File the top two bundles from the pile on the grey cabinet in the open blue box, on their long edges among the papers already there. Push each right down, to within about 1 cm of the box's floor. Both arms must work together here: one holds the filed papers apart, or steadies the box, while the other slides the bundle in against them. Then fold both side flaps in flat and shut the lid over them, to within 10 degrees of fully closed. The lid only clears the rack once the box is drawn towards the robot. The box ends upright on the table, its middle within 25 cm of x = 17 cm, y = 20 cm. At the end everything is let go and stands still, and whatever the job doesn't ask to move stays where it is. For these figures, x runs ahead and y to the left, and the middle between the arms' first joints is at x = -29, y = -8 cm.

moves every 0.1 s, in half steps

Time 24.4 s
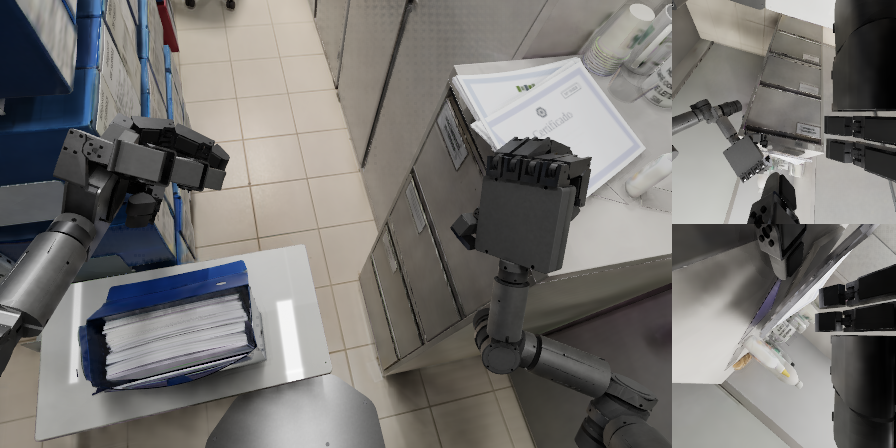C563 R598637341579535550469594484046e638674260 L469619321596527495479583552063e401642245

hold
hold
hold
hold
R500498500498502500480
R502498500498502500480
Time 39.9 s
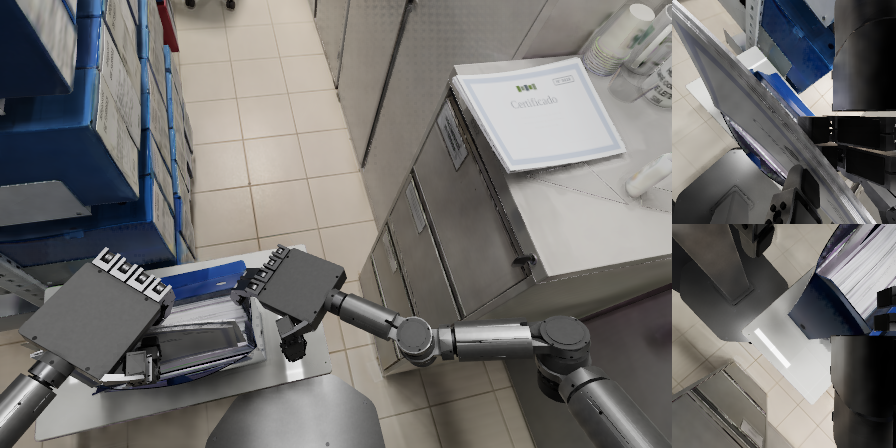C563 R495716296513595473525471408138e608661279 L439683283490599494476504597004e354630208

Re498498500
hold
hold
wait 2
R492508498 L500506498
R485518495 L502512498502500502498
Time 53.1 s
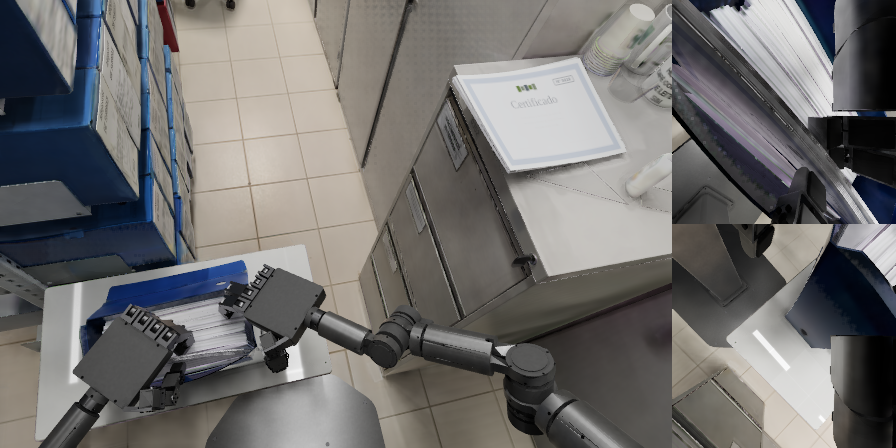C563 R487738293512596473525471408138e594667269 L438740281518598506484497599003e373670198

L500512500
L500512500
L500512500
L500510500500500500514
L498506502502500500505
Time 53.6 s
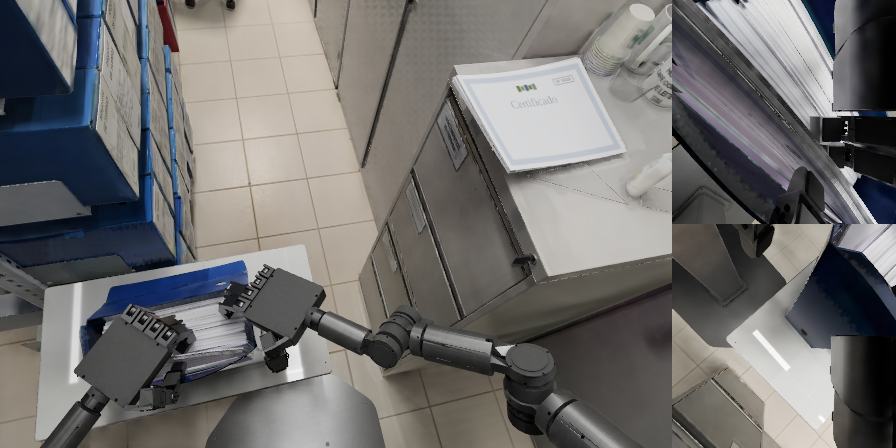C563 R487738293513596473525471408138e594667269 L439741282520598507483496599008e375671199

L498502500
L498502498
L498500500500500502514
L498498500500500502515
L498496498500500502509
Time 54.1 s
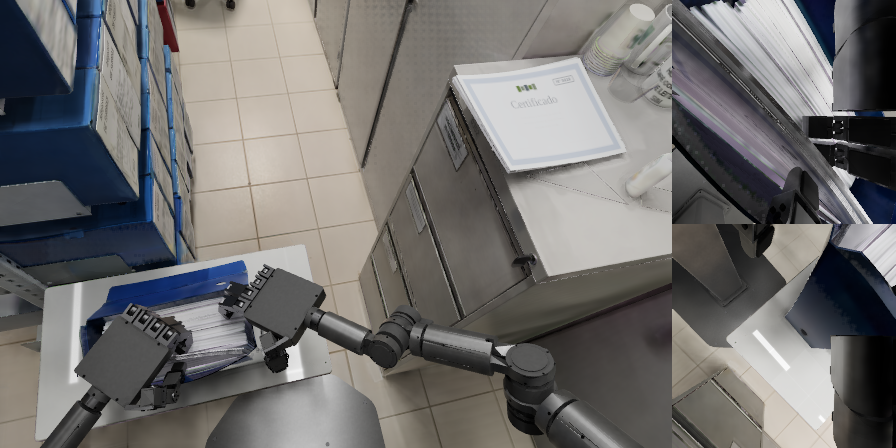C563 R487738293512596473525471408138e595667269 L439740283519598508483495598021e374670198

L500494498
R500474498502498498500 L500468500
R500446498505496497500 L500444502
R512428494509492498500 L478424507500500498509
R524418495516486493500 L459410511500500498509e437434498
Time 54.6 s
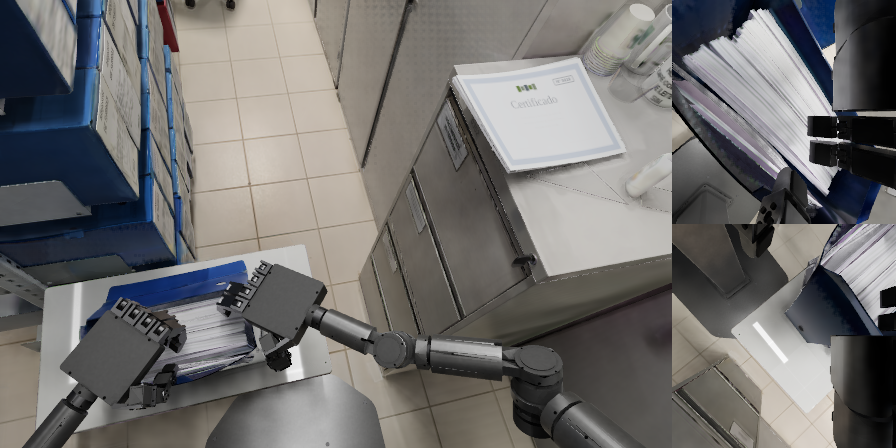C563 R489727293517597481529477407138e600667271 L436728283519598507483496599033e366662196

R545418492518486492500 L444412510484498496540e431414497
R562422500523486491500 L439414507468496495540
R569424501521486490500 L432414503466494494540
R571422502518486492500 L429412498469494493540
R540456503509492496500e536480514 L457452500484496498540
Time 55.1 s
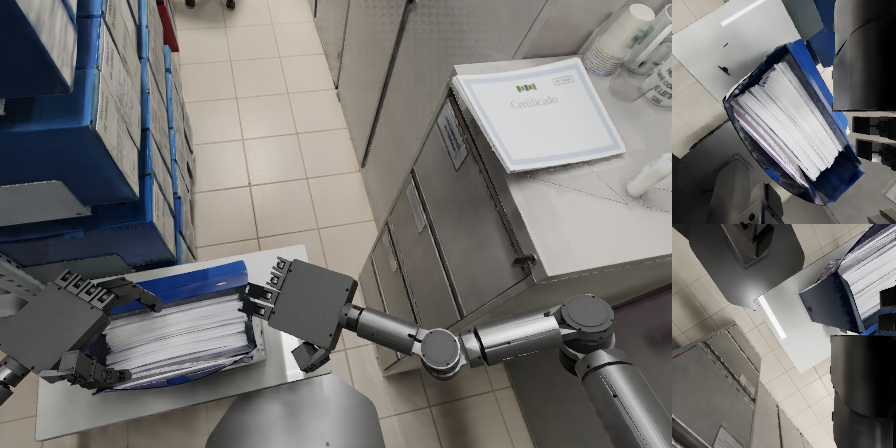C563 R505707293527596502540491409138e613652286 L419707283523596482480523595119e352640193

R509490504e510510494 L488484506500498500528
L500498498500500498510
hold
hold
hold
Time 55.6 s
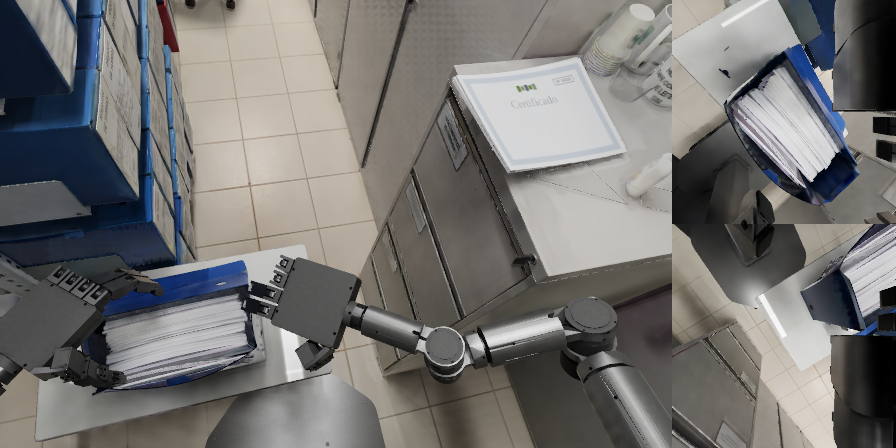C563 R506706293527596502540491409138e615653285 L419705283524595482480523595139e351638192

hold
hold
L498502502e500498502
L487504501498498500500e500498500
L474504504498496502500e499494496
L466504507498494500500e497492495
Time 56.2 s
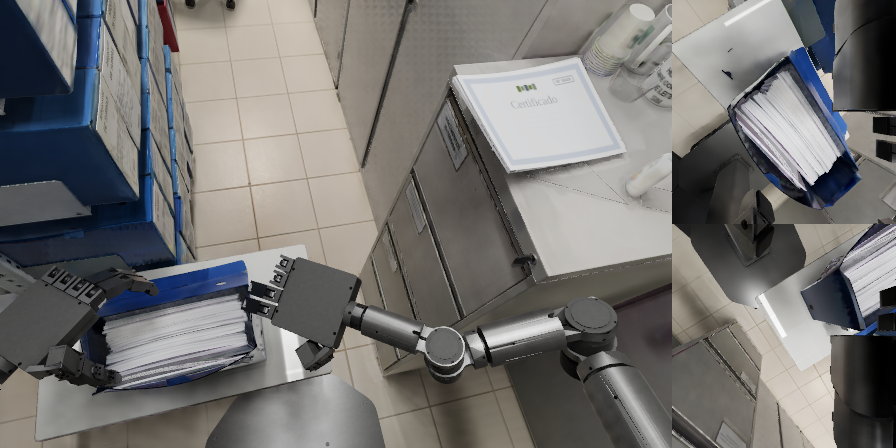C563 R506706293527596502540491409138e615653285 L415706283525595481478525594139e351638192

L456506506498492500500e497490495
L448508503498492502500e495488493
L445506500498492500500e495488493
L441506497498494500500e495486493
L443506491496496499500e496486491
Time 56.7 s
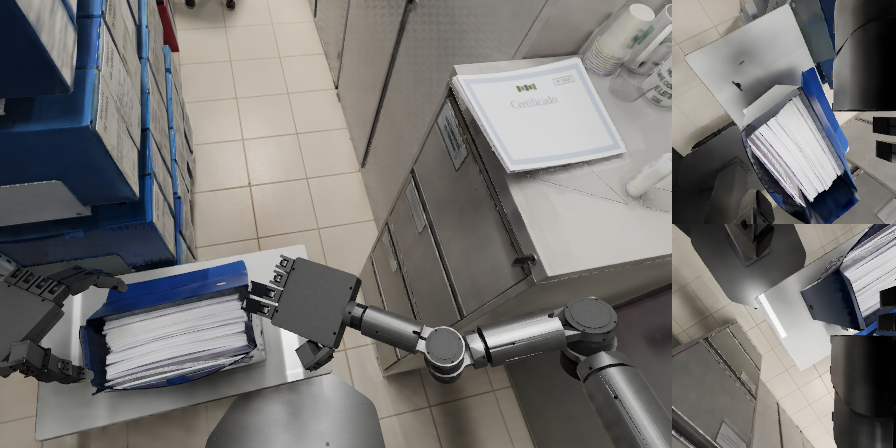C563 R506706293527596502540491409138e615653285 L401707284528594480472528592139e350634190

L444506483494496499500e496484491
L446506477494498501500e496482489
L451506471492502500500e496484489
L457508464490502498500e496484491
L458512458488502499500e496484489
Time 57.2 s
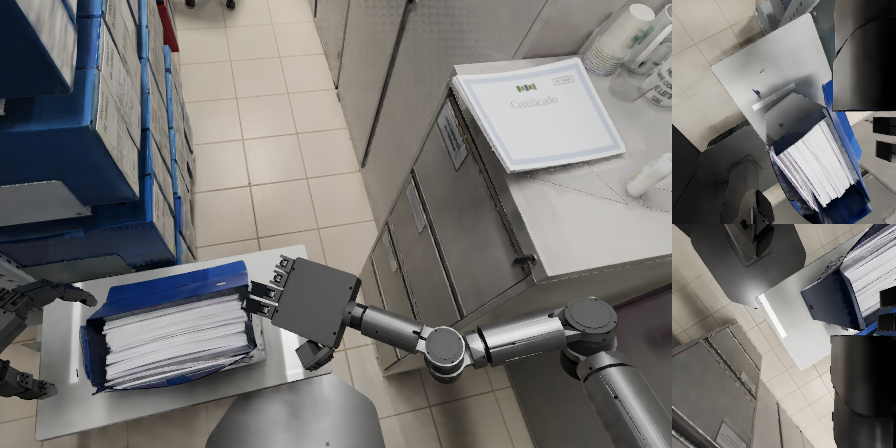C563 R506706293527596502540491409138e615653285 L388709276530591473472536589139e349630187

L464512453486504499500e496486489
L470512450484506498500e498486491
L475512449482506498500e498488491
L476512452484504498500e498488491
L479512456486502499500e497490493
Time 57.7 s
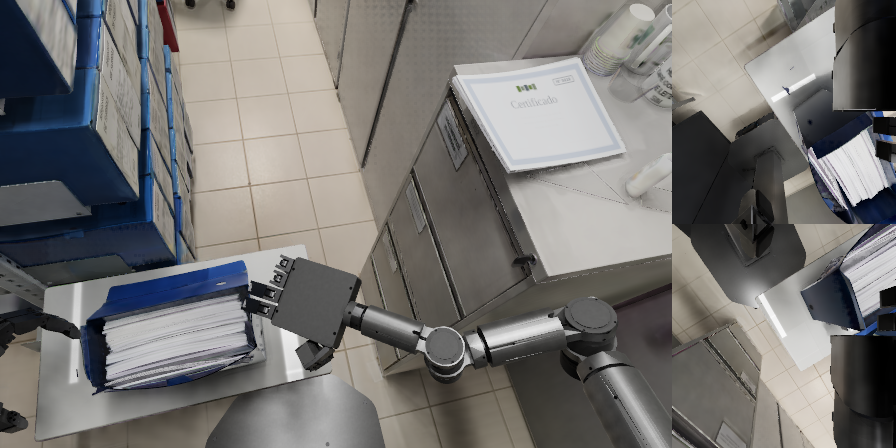C563 R506706293527596502540491409138e615653285 L381712263531585458477550583139e348626185

L484508462488502499500e499492494
L488506471490502500500e499494496
L493504484494502499500e500498498
L497502495e500500500
hold
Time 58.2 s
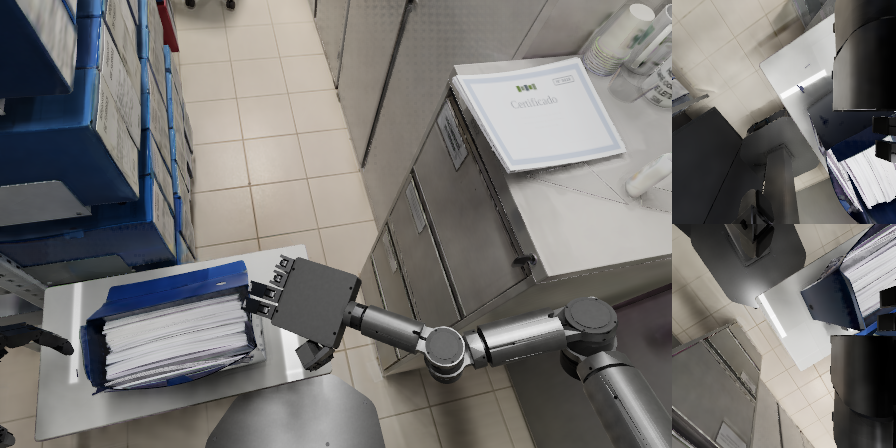C563 R506706293527596502540491409138e615653285 L378713257531582452478555581139e348625184

hold
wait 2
R500512498 L506506501
R502524498 L510512502
R502518500 L508510500
R504518501e504528480 L508508502
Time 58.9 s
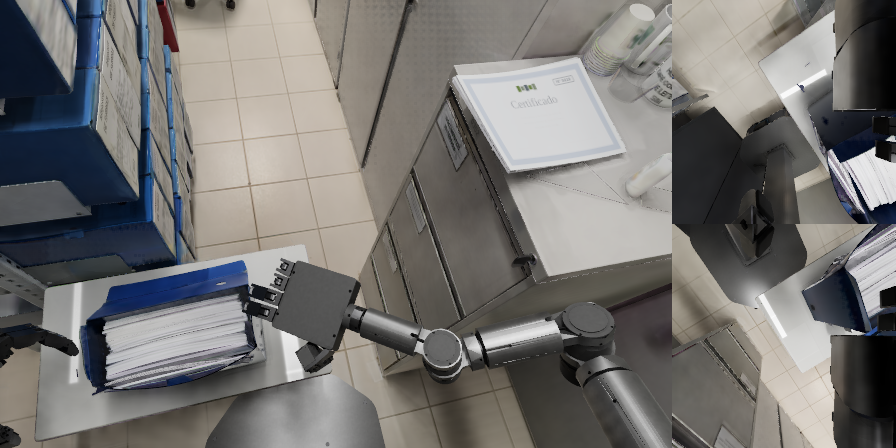C563 R506710293527596502540491409138e615656283 L380715257531582452478555581139e348626184

R504524501e508536475 L510512502
R502520498 L508510502
R502520498 L508508502
R502524498 L510512502
R502518498 L508508502
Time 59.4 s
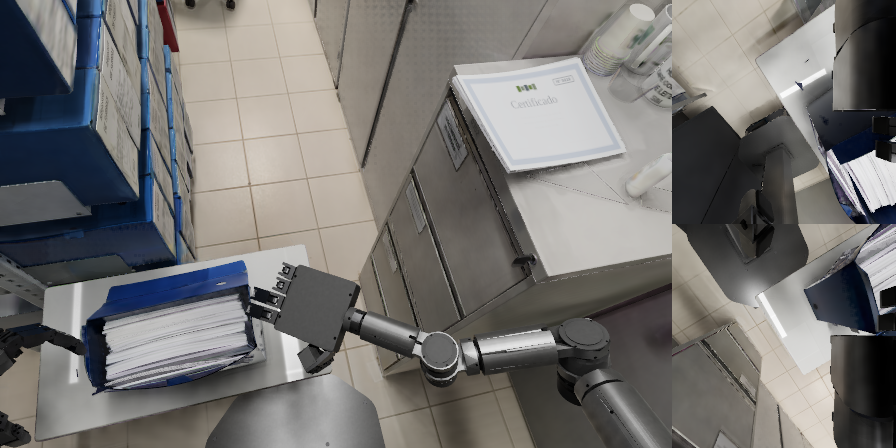C563 R507716293527596502540491409138e617662279 L382718258531582452479555581139e348628186

R504518501 L510504502
R504524501 L516504504
R504520501 L512502503
R502520500 L512500503
R502524500 L516502504
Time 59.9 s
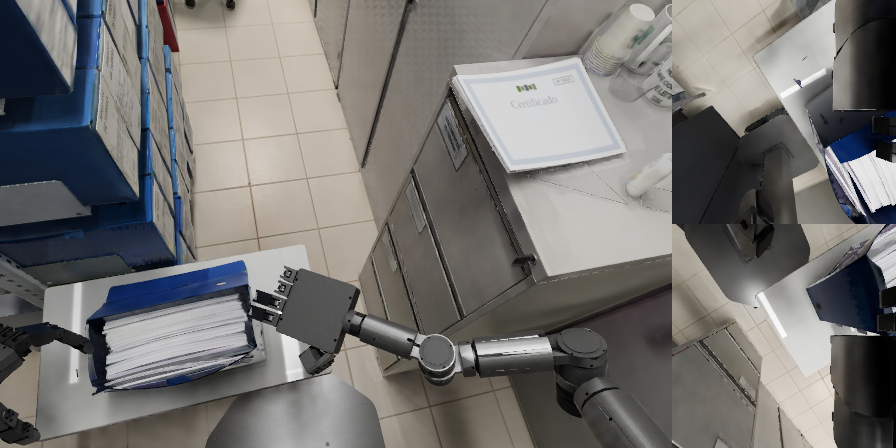C563 R508721293527596502540491409138e617666276 L386719259531582452478555581139e348629186

R502518498 L512502503
R491510496 L512500503
R479510495 L518502504
R484506496 L512502503
R485502495 L512500503
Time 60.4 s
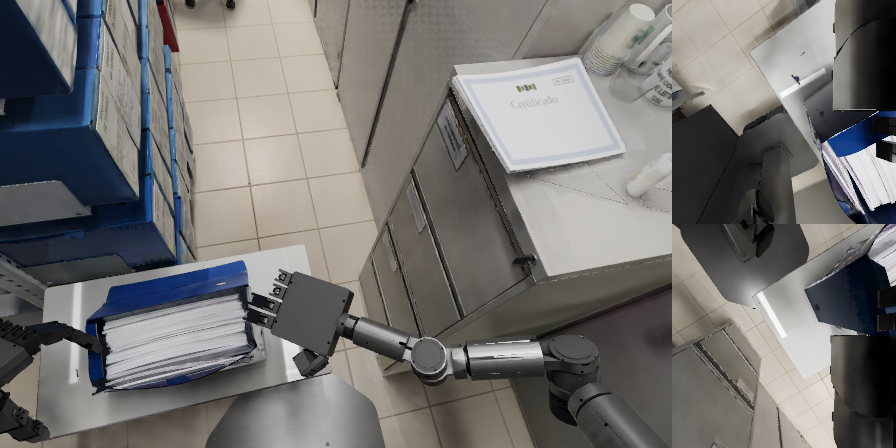C563 R505724293527596503540491409138e614668274 L389719260531582452478555581139e348629186

R477502493 L516502504
R483502494 L512502503
R483506494 L508508502
R477512493 L510514500
R485508495 L506510499
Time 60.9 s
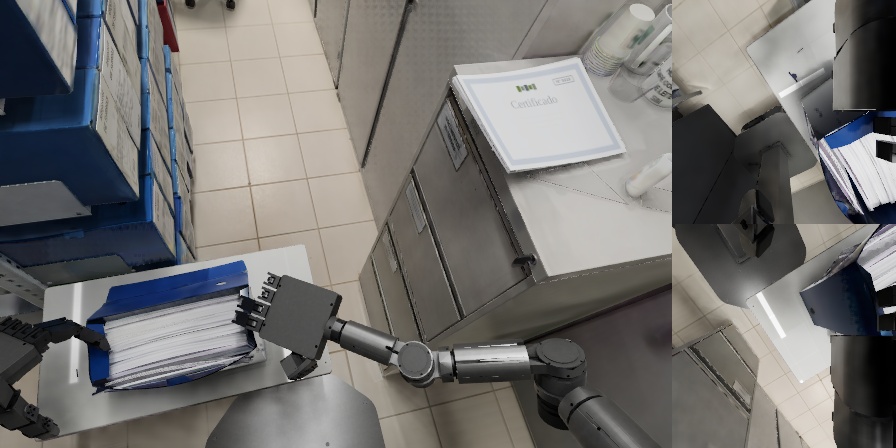C563 R500725291527596502540491409138e609669272 L392721261531582453479555581139e349631187

R489512495 L506510501
R486520497 L508514502
R490514498 L504512499
R497506497 L502504498
L500502500
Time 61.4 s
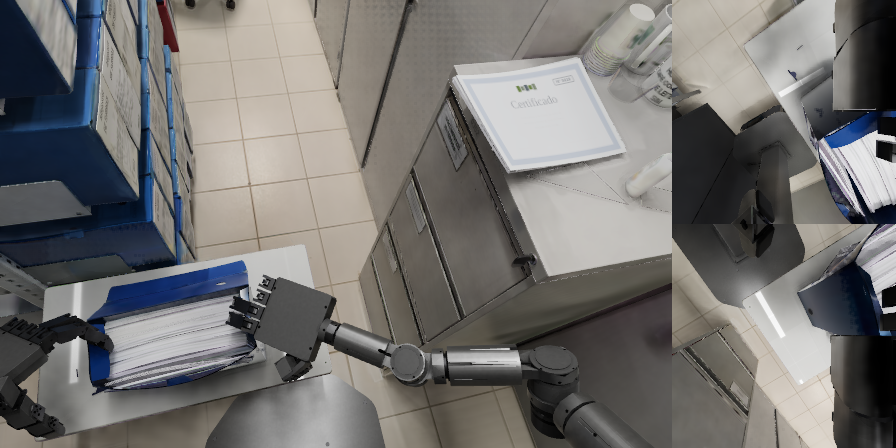C563 R498728291527596503540492409138e607670270 L393723261532582453479555581139e349632187

R506468499 L488472499
R515436499 L480440499
R533436499 L461442501
R552446504 L445452500
R559452503 L439456498
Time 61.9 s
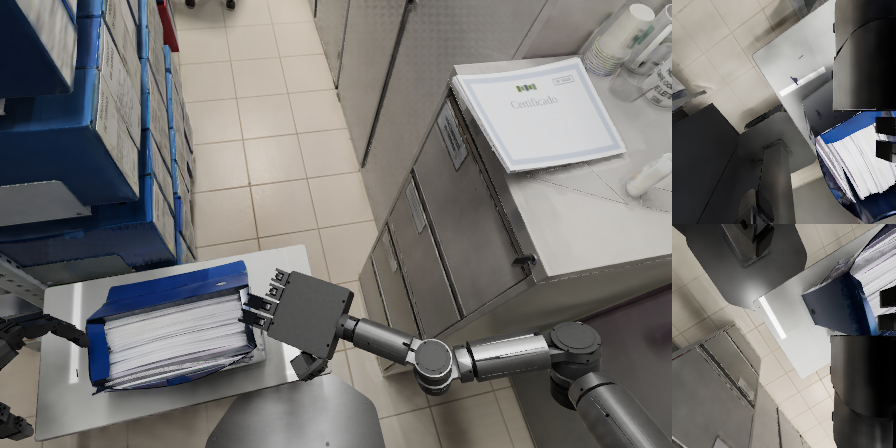C563 R506714290527596502540491409138e615663278 L384710261532582452479556580139e348625184

R559452503 L441456499
R559452501 L441456499
R561452502 L439458498
R534474502 L465476500
R507494504 L492496500
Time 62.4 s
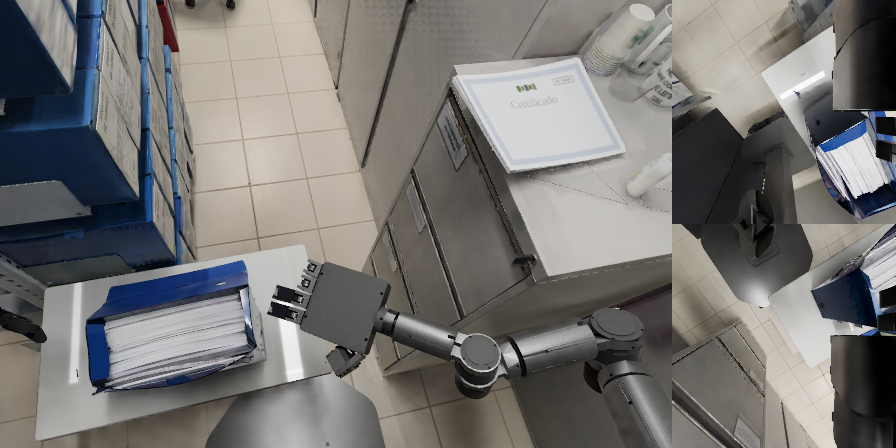C563 R518704291527596502540491409138e627656282 L371701260531582453478555581139e348621182

hold
Re501508494
Re501508494
hold
hold
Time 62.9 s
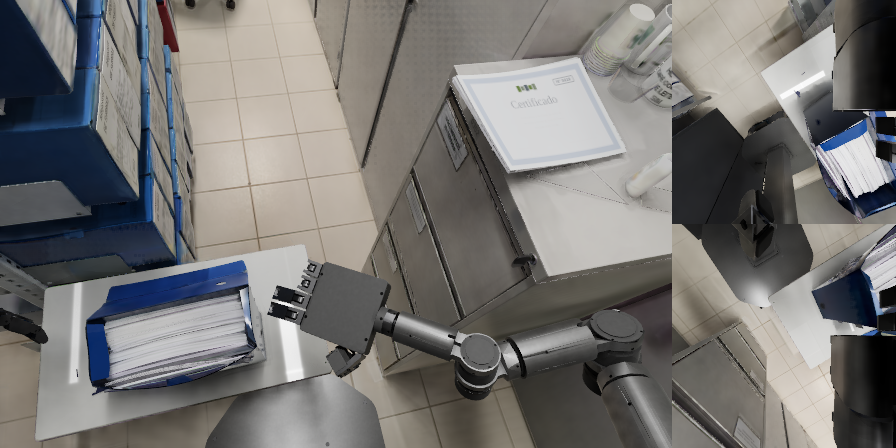C563 R518704291527596502540491409138e627657282 L372701260531582452478555581139e348621182

hold
hold
hold
hold
hold
L501498504e500500500
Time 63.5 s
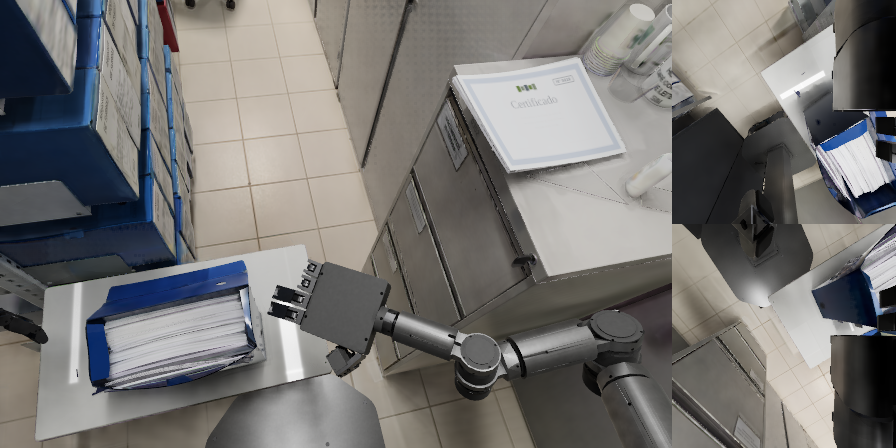C563 R518704291527596502540491409138e627657282 L372701260531582452478555581139e348621183

L503498513503496497500e499504504
L507498524506492493500e500508508
L513498534505490489500e501514513
L517498541505488485500e502522517
L518500547508486483500e502526517
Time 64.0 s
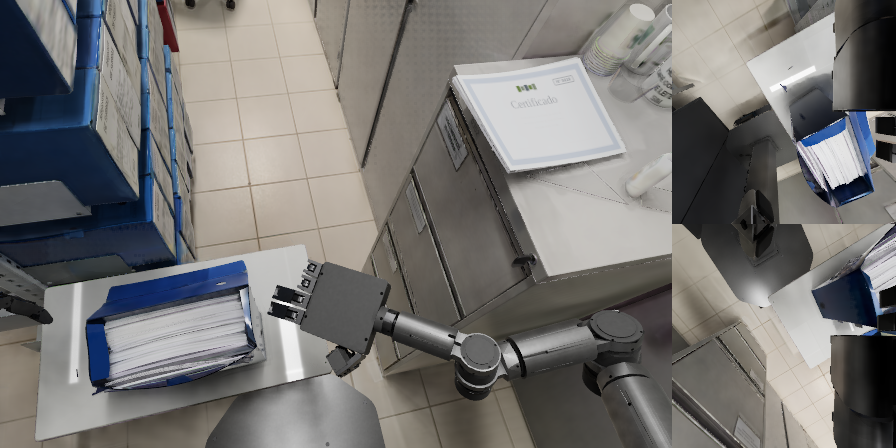C563 R518704291527596502540491409138e627657282 L374700269543581460476553581139e348625185

L518502549507482479500e504530519
L517508551506478475500e506534520
L515516551504474474500e508540518
L515522544500472471500e509544514
L512530540499472469500e511546513
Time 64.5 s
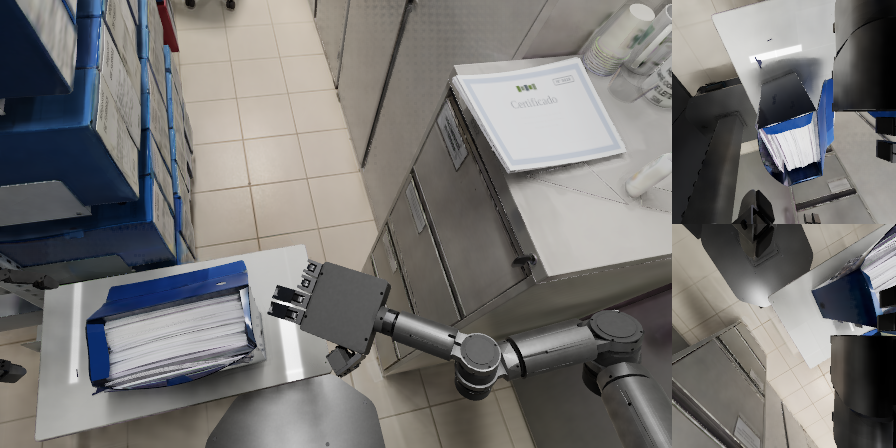C563 R518704291527596502540491409138e627657282 L378704282569568477471556577139e350635190

L509540533495468468500e514550511
L507548524491466469500e516548504
L507554514489468469500e518550502
L509562504489468467500e521552499
L511568496487468468500e522550495
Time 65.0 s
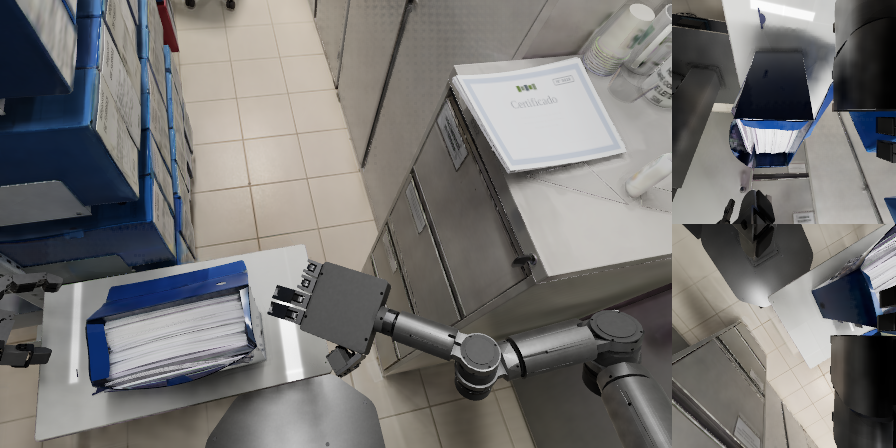C563 R518704291527596502540491409138e627657282 L380718287590543497468572561139e355648191

L513570489482470469500e523544491
L514566483484472470500e521540488
L515562479484474472500e521538488
L516558475485476476500e520532486
L514548476488480479500e517526487
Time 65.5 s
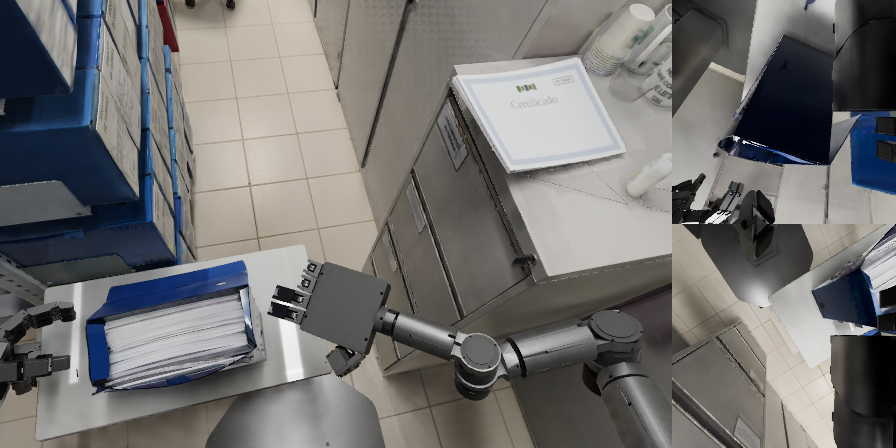C563 R518704291527596502540491409138e627657282 L383735282597519516475587542140e360658188

L515540481489486483500e515520489
L511528486491490488500e510514492
L506516491495492493500e505506495
L501504496e502502498
hold
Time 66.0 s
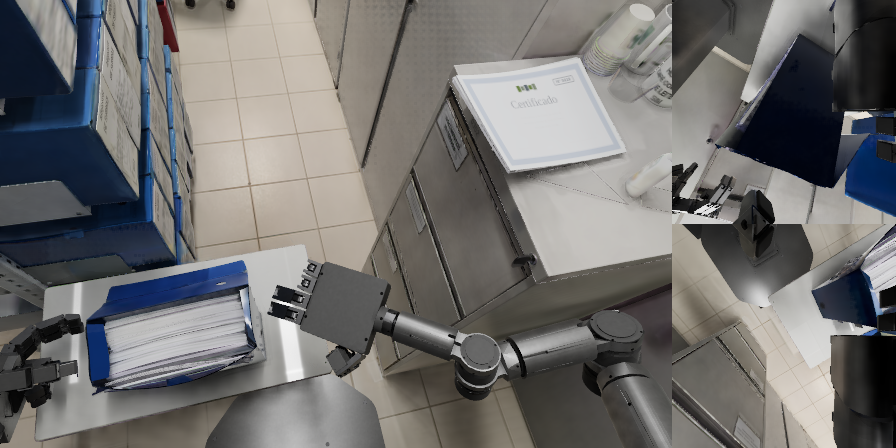C563 R518704291527596502540491409138e627657282 L385740280597513523480591536140e362661187

hold
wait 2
L512500503
L523500505
L527500508
L517500506
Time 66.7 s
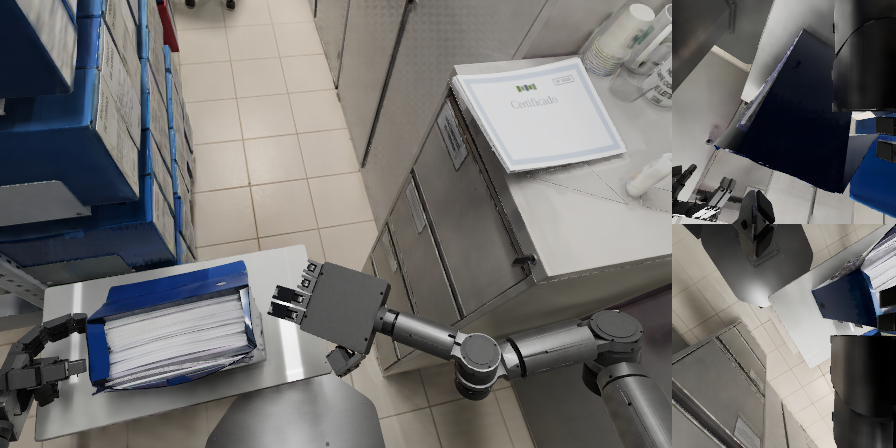C563 R518704291527596502540491409138e627657282 L389741280597513523479591536140e363662187

L517498506
L523500507
L527498508
L518498504
L517498506
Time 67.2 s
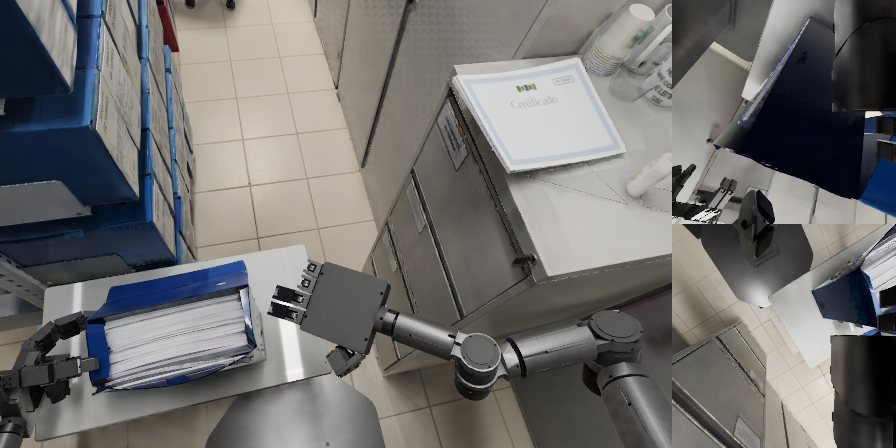C563 R518704291527596502540491409138e627657282 L395741282596513523479591536140e364663189

L522498511
L526496512
L517496508
L507494514
L501490523
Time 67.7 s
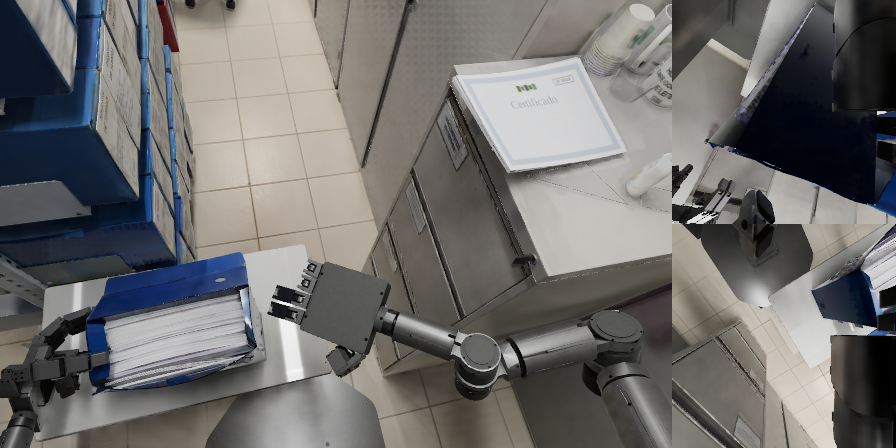C563 R518704291527596502540491409138e627657282 L399740285596513523479591536139e365663191

L500486527
L500486527
L499488520
L496474526500504502500
L491458533501506504500
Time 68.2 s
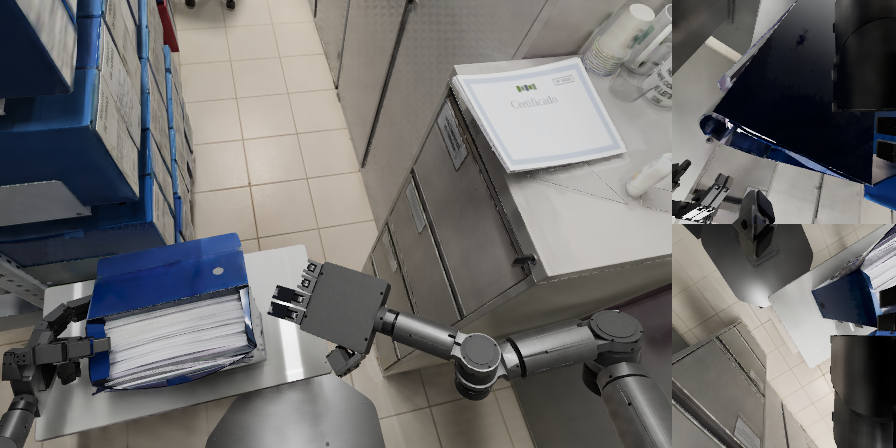C563 R518704291527596502540491409138e627657282 L399735292597514520479591536139e363660194

L485444529504508509500
L487442520503512513500
L488440506505516513500
L487438495507518516500
L489444483506518518500
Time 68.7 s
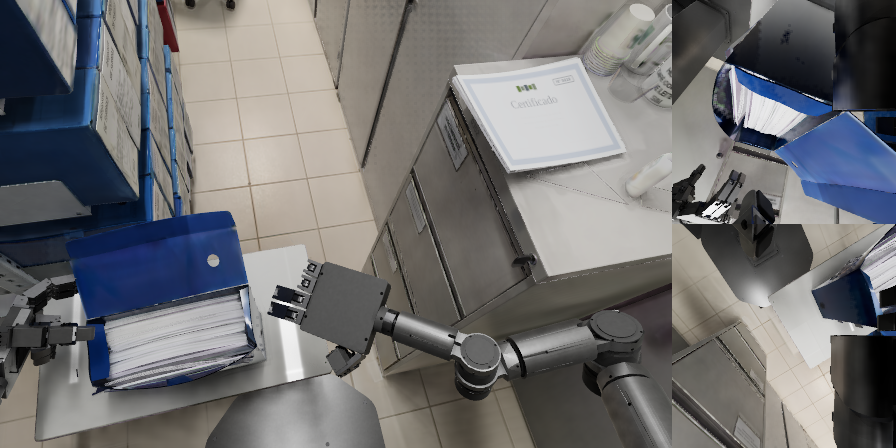C563 R518704291527596502540491409138e627657282 L396719294596526508473586543139e355648194

L491446475506516518500
L494454464506516518500
L498458456507516516500
L501474461504512511500
L500488471502508509500
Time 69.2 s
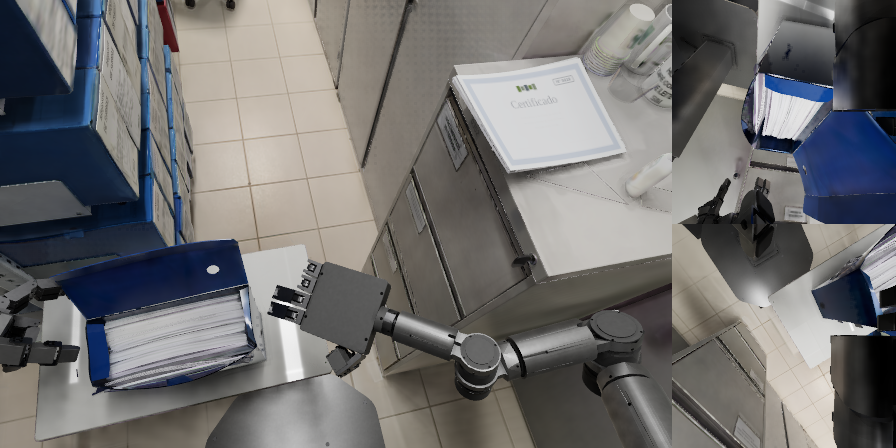C563 R518704291527596502540491409138e627657282 L396709284592539497468579552139e350637187

L500492473502506509500
L500492473503506507500
L501494480503506505500
L501500480503506507500
L502500474503506507500
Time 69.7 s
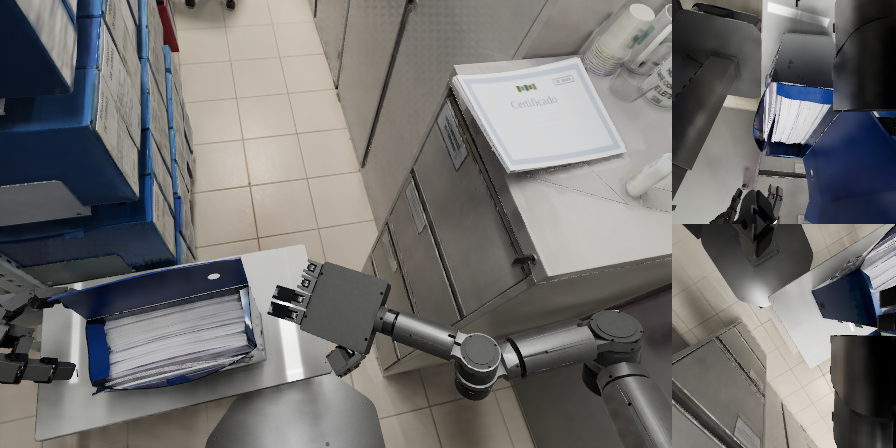C563 R518704291527596502540491409138e627657282 L396707278589545493466576556139e349634183

L502500472503506507500
L502502472503506507500
L501502480501504504500
L501506480501504506500
L501508476503506507500
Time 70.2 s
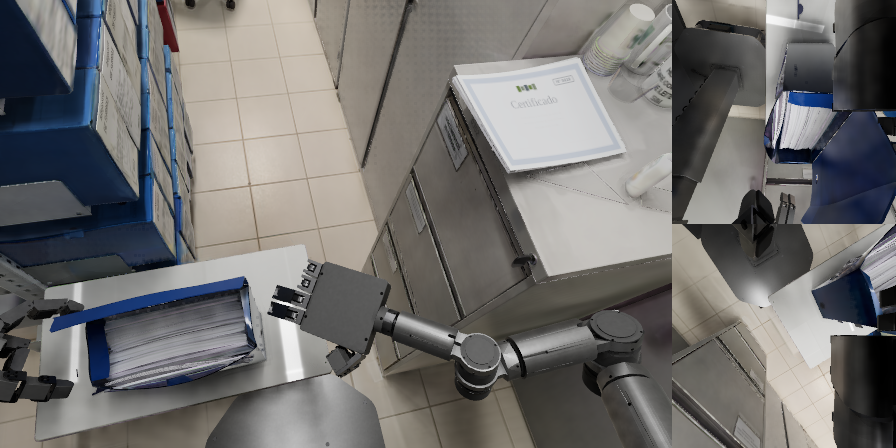C563 R518704291527596502540491409138e627657282 L396708272586551489465572559139e349632181

L502510474503506507500
L504510472503506507500
L502508480503506505500
L500512482503504505500
L501516478503504507500
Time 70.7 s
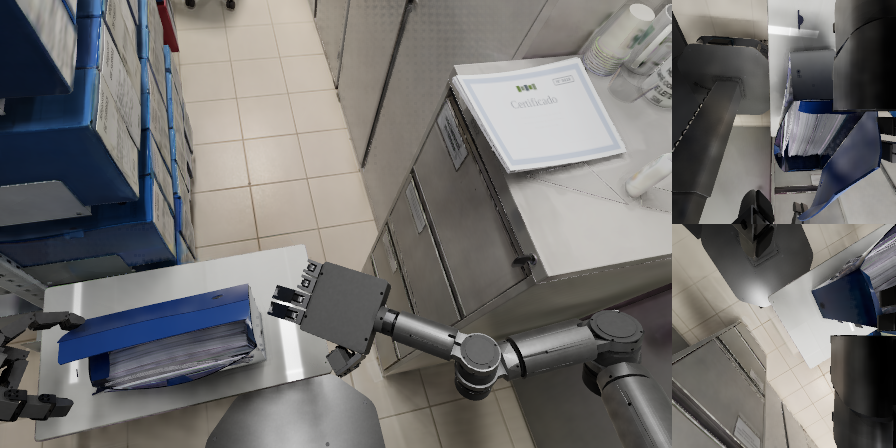C563 R518704291527596502540491409138e627657282 L396711265582556487463568563139e349632179

L501518476503506507500
L501518478503506505500
L502514484501504504500
L504516484501504504500
L504520484503504505500
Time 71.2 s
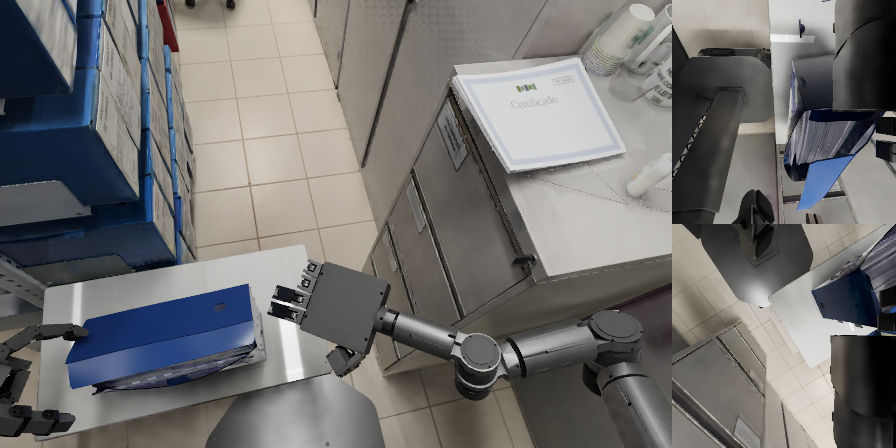C563 R518704291527596502540491409138e627657282 L397715261578561485463565567139e349634179

L505524485501504504500
L505518487502504502500
L508518492
L512524494
L511518496
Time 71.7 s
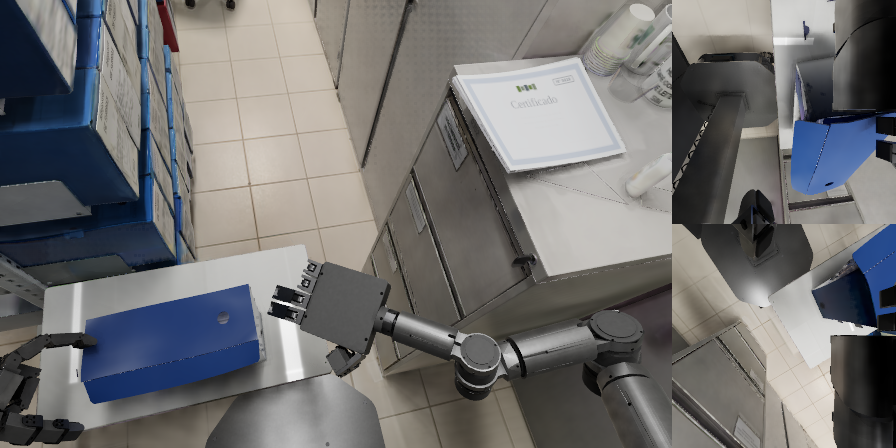C563 R518704291527596502540491409138e627657282 L399721258577562484463563568139e350638179

L507508497
hold
L487474493
L473450484
L467444482
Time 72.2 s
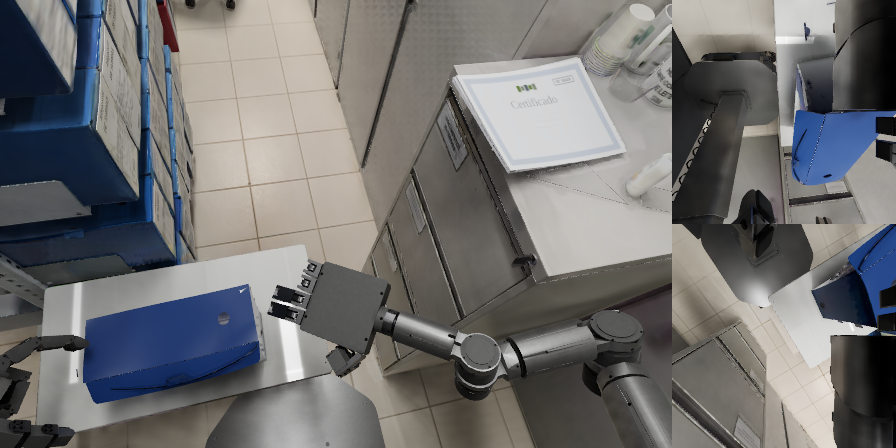C563 R518704291527596502540491409138e627657282 L396715256577562484464564568139e349633178

L467444482
L482468490
L495492497
hold
hold
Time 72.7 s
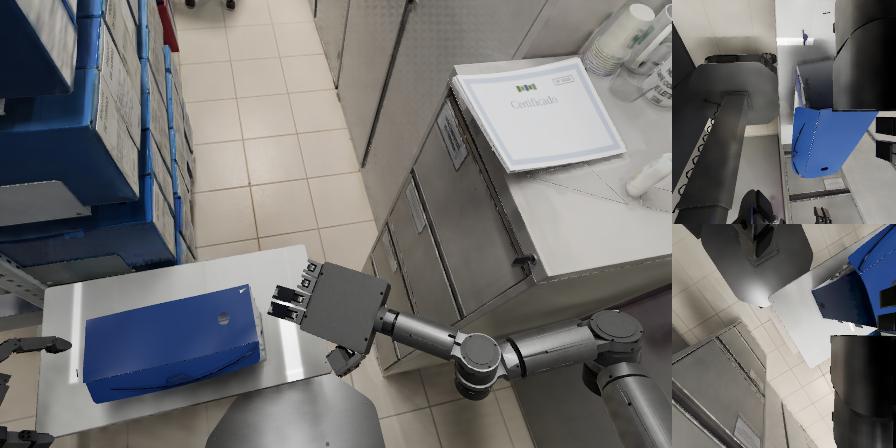C563 R518704291527596502540491409138e627657282 L393709254577562484463563568139e348626175

hold
hold
hold
hold
hold
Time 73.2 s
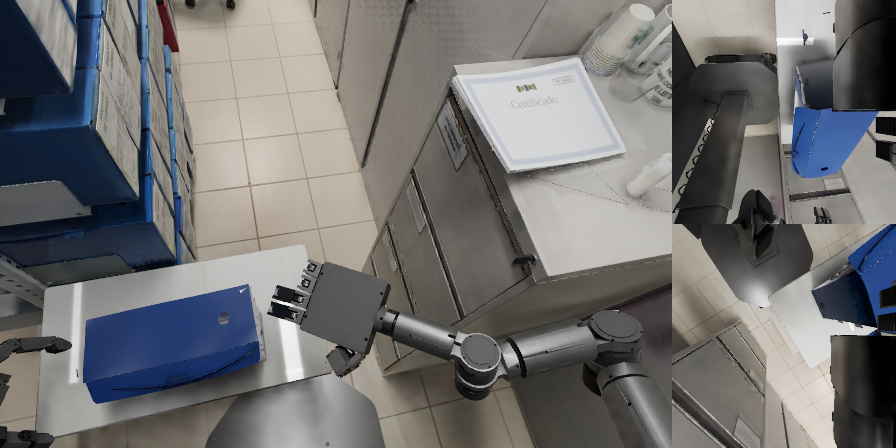C563 R518704291527596502540491409138e627657282 L393709254577562484463563568139e348626175

hold
hold
hold
hold
hold
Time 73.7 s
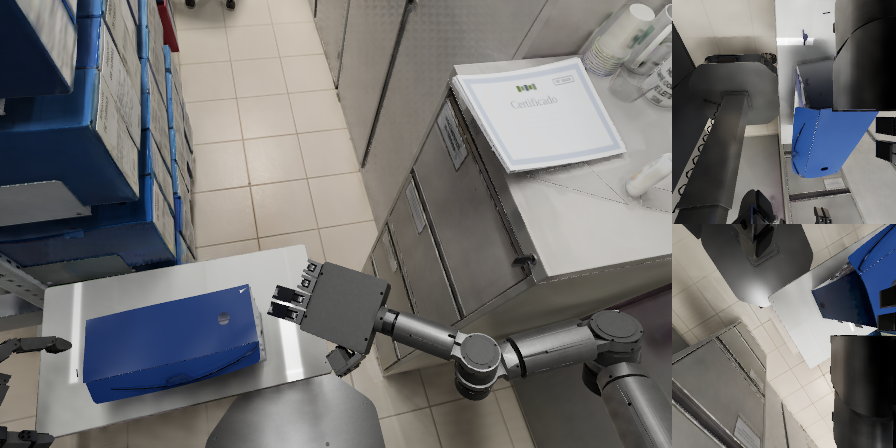C563 R518704291527596502540491409138e627657282 L393709254577562484463563568139e348626175

done
